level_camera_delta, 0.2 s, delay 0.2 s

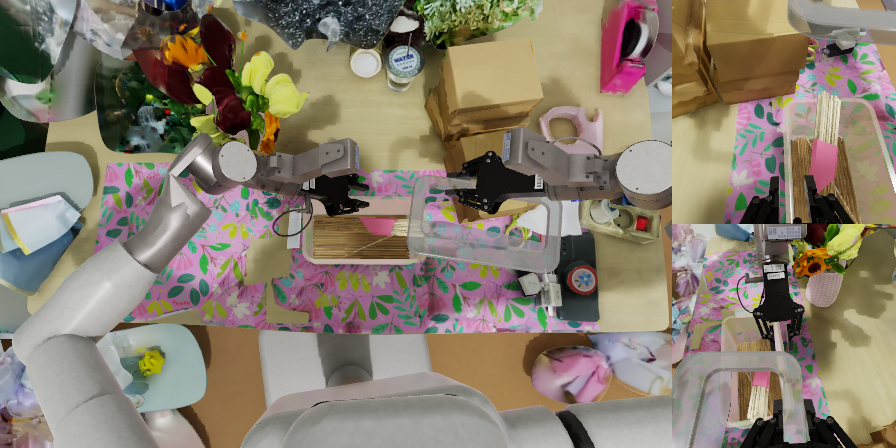R 182 738 215, -79 60 12, 15 0 99, 18. L 45 846 226, 79 62 -3, 0 -4 -100, 23. Camera 973, 0 98 20, 100 0 0

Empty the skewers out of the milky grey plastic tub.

R500500500500500500482 L520514501500500500499
